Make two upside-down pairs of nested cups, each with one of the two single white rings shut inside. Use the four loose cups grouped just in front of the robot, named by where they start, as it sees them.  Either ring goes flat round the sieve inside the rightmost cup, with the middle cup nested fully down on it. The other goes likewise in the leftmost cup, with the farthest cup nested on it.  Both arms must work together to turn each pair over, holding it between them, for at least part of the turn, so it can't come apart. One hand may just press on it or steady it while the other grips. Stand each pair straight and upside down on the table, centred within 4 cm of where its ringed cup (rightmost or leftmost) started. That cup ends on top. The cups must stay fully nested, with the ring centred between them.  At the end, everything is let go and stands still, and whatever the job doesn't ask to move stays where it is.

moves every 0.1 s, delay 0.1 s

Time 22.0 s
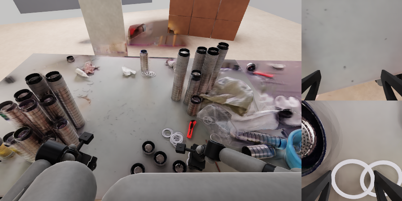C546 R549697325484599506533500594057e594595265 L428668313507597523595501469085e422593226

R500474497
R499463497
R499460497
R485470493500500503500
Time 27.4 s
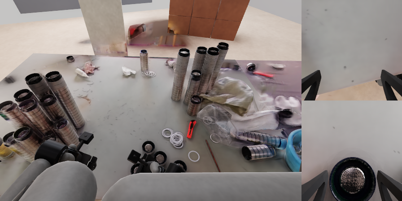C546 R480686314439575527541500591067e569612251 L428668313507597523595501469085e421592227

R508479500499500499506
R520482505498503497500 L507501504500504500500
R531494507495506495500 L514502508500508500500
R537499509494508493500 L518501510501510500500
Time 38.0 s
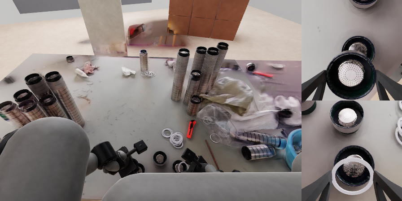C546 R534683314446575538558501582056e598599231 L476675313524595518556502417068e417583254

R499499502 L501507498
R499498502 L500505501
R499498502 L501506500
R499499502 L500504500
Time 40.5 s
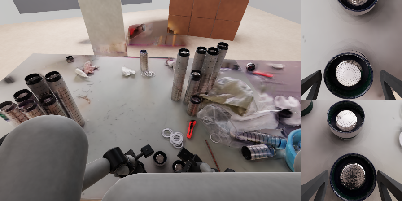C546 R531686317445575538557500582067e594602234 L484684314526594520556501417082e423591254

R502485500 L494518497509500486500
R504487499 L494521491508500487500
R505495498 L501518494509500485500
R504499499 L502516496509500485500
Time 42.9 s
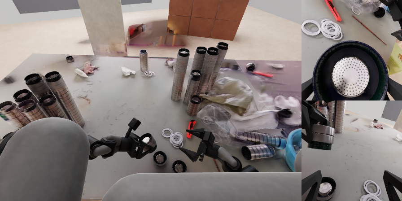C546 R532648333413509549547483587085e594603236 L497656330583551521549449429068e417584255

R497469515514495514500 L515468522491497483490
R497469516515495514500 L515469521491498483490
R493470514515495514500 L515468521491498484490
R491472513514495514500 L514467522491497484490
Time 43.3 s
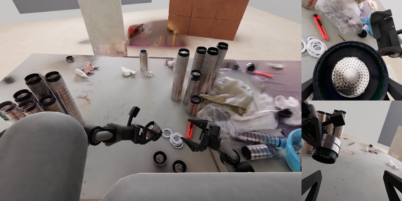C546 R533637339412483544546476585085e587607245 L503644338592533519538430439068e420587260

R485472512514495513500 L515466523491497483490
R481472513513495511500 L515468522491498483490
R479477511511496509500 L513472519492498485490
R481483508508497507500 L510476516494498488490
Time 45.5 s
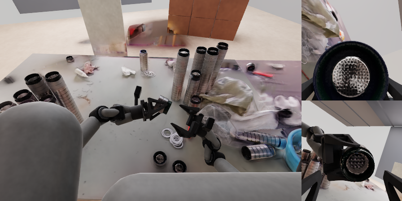C546 R523624346416454529546467582085e571611261 L514621354598497521506408460068e431593270

R490497506
R480493512
R471489518
R470487521
R479492516
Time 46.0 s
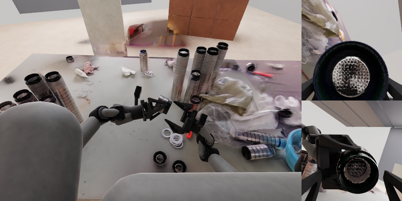C546 R515621351416453528546466582085e568611264 L514621354598497522506408460068e431593270

R484494512499500500494
R484496512498500499494
R484496512
R484494511
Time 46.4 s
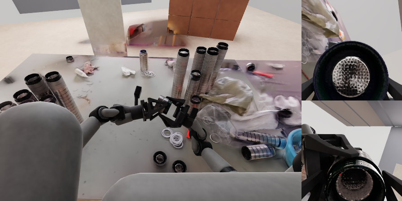C546 R508619355416454528546466582079e564610268 L514621354598497522506408460068e431593270

R491497508500501500471
R497500504499501500471
R501501502499501500483
R501501502499501500483
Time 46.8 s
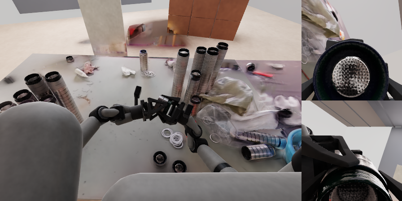C546 R505617357416454528546466582068e561610270 L514621354598497522506408460068e431593270

R502502502499501500483
R502504501496501493490 L500499499497500493504
R500505500493501486490 L500499498493500486500
R502507499491501482490 L502499497492501482500
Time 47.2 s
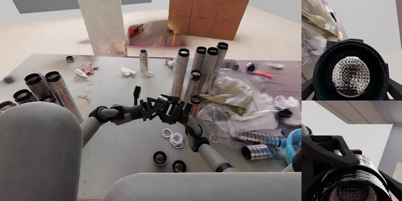C546 R504617357414459529544466583068e564610268 L513620354597492522501407462068e432594270

R503509499491501483490 L502501497491501482500
R503507500492500483490 L502501497491501482500
R504505501492500482490 L501500498492500482500
R504505500492500482490 L502500498492500483490
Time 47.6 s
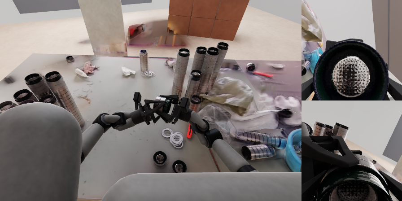C546 R504620357407485533536467587068e577608262 L514620354593471524478406473068e437597271

R504505500492501482490 L501501498492501483490
R504504501493501482490 L500501499492501483504
R505503502493501483490 L500500500492500483500
R505501502494500483490 L500499500492500483500
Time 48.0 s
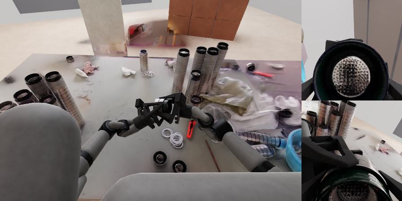C546 R504623356406512533528470591068e587603260 L514620353584452528455412484068e443600272

R504501502494500482490 L499498501492500483500
R505502501493500482490 L499499502492500483500
R505502501493500482490 L499499501492500483500
R506501501493500482490 L499500501492500484490
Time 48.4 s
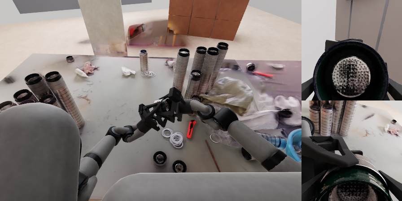C546 R505624356412537530521475594068e594597264 L514620353570437534435424494068e449602274

R505499501494499482490 L498499502492500484504
R504498502497499489490 L499500501495500490522
R503496502500499496490 L499501501499500497522e506503499
L499500500500500500515
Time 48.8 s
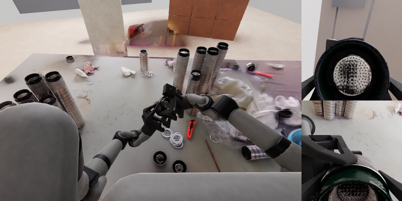C546 R506625356420555526517479596068e596592269 L514619353558429539423437500080e454604276

L499501500
L503502497
L502501499
hold
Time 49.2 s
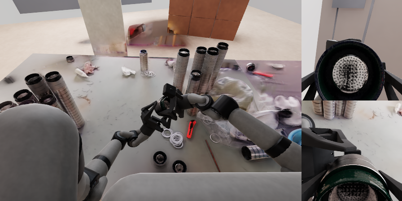C546 R507625356420555526517478596068e597591269 L513620353558429540423437500088e454604275

R507493501496503494490 L492509495503499505500
R514486501493505489490 L485519489505498510500
R512481501493505488490 L477526486506497514500
R506485499493505490490 L474529484505498515500
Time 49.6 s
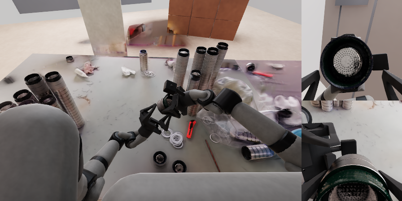C546 R511622357428564527520482596068e598588272 L511623351563432537428431496088e452604274

R502493495493504493490 L478524486504498513500
R497503491495502495490 L474516487505498514500
R493511488497502495490 L470511485506498516500
R493513489498502497490 L473510489505498513500
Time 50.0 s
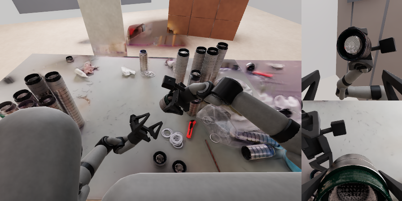C546 R513621355437574525523488596068e599584276 L502631345574442534441420490088e444603269

R491516490498503497490 L473507489504498511500
R489523486498503495490e493503503 L473501488505498512500
R485528480496503495490e491504503 L471500487505498513500e476493476
R487527483496504495490 L468502487504498514500e477491477
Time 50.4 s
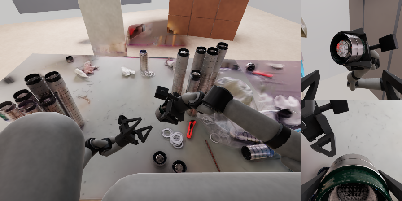C546 R508629348442578523525490596068e596586276 L492632341582452532455412483088e434600262

R487525486498504495490 L471503484504499513500
R483526482497502495490 L472503484504499513500
R484527481497503495490 L469502487504498513500
R485527482497504495490 L470500487505499514500
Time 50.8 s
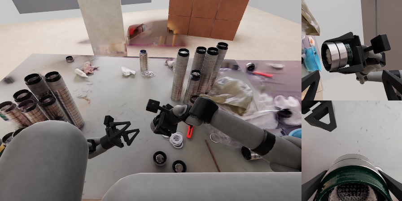C546 R503640341449583521528493596068e591589276 L481632336588465531471407476088e426596254

R484527480497503495490 L471500487505499514500
R484528480496503495490 L471501486504498513500
R484528481497503495490 L471502485504498513500
R484527481497503495490 L472503485504499513500
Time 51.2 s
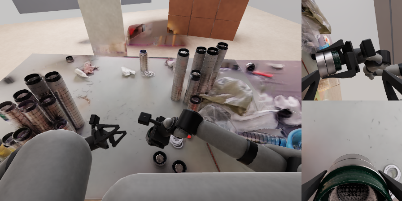C546 R498650333456588519531495595068e584595275 L469631332593478531488406469088e418588247

R483527479497503495490 L472502485504499513500
R483527479497503494490 L472501486504499513500
R483526480497503495490 L473502485504500513500
R482526480496503495490 L478503485503500511500e494490482
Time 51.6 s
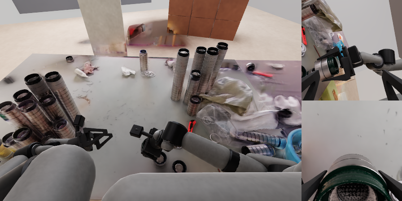C546 R492662325464592516535497594068e576601273 L457630327594493532506408462088e412581241

R483527480496503494490 L482503486502500509500e499496481
R483526479497503495490 L485503486502500507500
R483527481497502496490 L493506489500500504500
R485530483497502495490 L500504494
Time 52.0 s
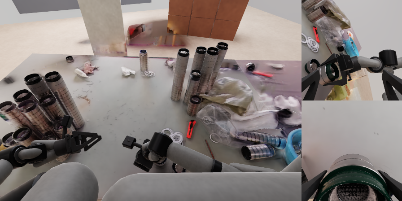C546 R487672318471595512538500592068e566605271 L449630324594502534517411458088e411578235

R486530485498502496490 L502501498
R488530489
R492533495
R498525499 Le503506498
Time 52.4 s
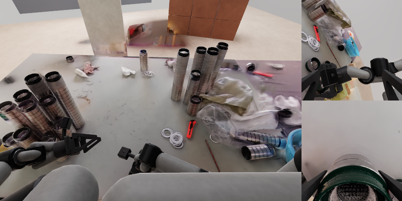C546 R483685312475596509540501592068e558608268 L449630323594502534517411458088e411578234

R499516502 Le504506497
R495512503
R496512504 L500497501
R499513501 L500498501
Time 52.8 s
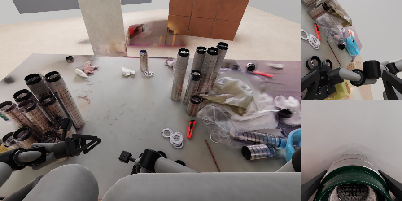C546 R483693312475596509540501592068e556609267 L449631322594503533518411459088e411579234

R498507500501501500517
R497501502501501500517
R497499502501500500514e499498504
R498499503
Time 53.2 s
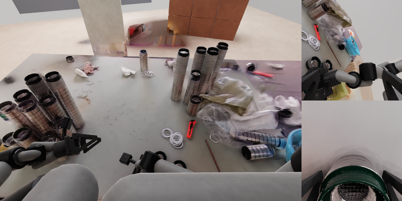C546 R483696312476597509540501592082e554609267 L449631323594503533518411458088e411579234

R500500502
hold
hold
R499487498
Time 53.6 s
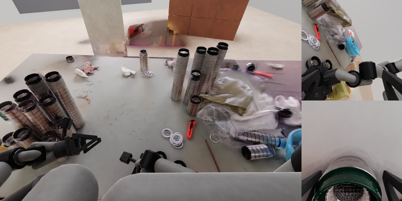C546 R483696313476597511540500591083e555609268 L449631323594503533518411458088e412580234

R499475498
R500465501
R505464503 Le504506498
R506477500 Le504506498
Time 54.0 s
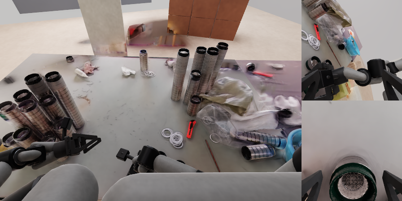C546 R481685313475596511540500592083e557608268 L449631322594504533518411458088e412580234

R516486507500505499500
R528489513499510499500
R527492514499509499500
R527497513500509500500
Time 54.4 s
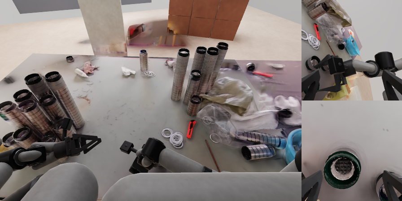C546 R486677317475596514547500588083e561608267 L449631322594503533518411458088e412581233

R530500513500511500500
R537502518500514499500
R533502515499512500500
R526502511499510501500e510501495 Le504506498
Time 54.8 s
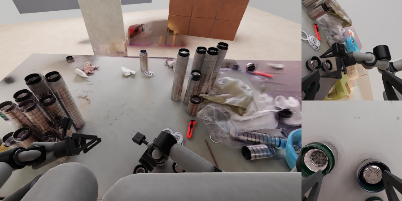C546 R497676324477596519560499580083e565609264 L449631323594503533518411458088e413581233

R523502509499508500500 Le504506498
R519501508499507500500
R514500508500506500500
R509505503500503500500
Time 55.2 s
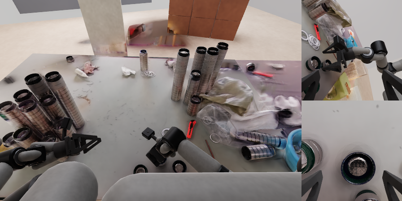C546 R505676329478595521568500573083e567610263 L449631323594503533518411458088e413582233

R506509500
R505509501499501500500
R506510500
R504508501499502500500
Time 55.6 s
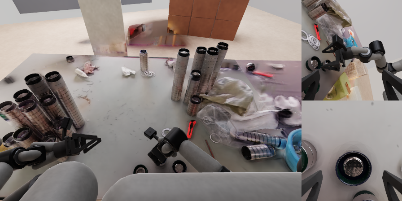C546 R507679330479595521569499572083e567610262 L449631323594503533518411458088e413583233

R503508501
R504507501 Le504505499
R502504501 Le504505499
R501501501
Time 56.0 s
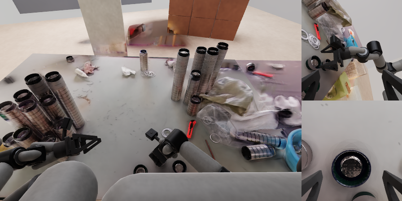C546 R508681330480596521570499571083e567610262 L449631322594503533518411458088e414583232

hold
hold
hold
hold
hold
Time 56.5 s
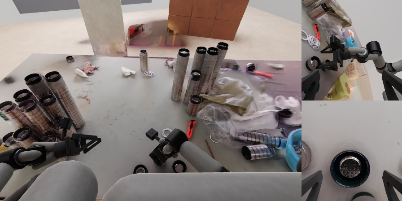C546 R508681330480596521570499571083e567610262 L449631323594503533518411458088e414584232

hold
hold
R500507499
R500514497501501500500
R499518496
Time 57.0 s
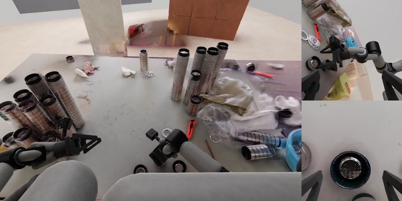C546 R508683330479596521570500571083e567610262 L449631322594503533518411458088e414584232

R500518496
R501516500
R501513503501500500500
R501508502500500500476
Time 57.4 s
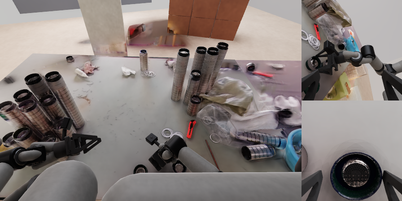C546 R508690328478595520571501571083e565611261 L449631322594503533518411458088e414584232

R501502502501500500476
R500498503501500500487
R500498502501500499493
R501499501501500499493
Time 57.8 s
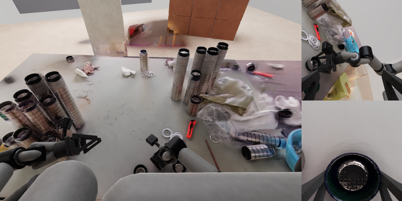C546 R508692328478595520571501571067e565611261 L449631322594503533518411458088e414584232

R501499502501500499492
R501488501
R501475501
R501465502
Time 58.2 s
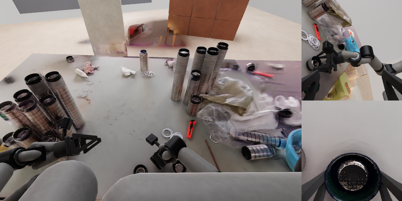C546 R508689329478595521571501570067e565611261 L449631322594503533518411458088e414584232

R502465499
R514472490500497499490
R524478485500494500490
R523491487499496499490
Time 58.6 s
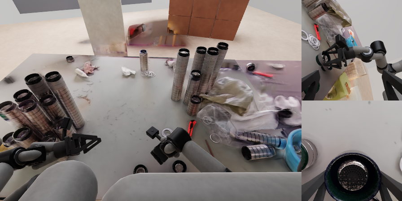C546 R510675328477595522570500571067e570610260 L449631322594503533518411458088e414584232

R524500485498496499490
R526500483499495500490
R534501479499493500490
R533502480499494500490e539479492
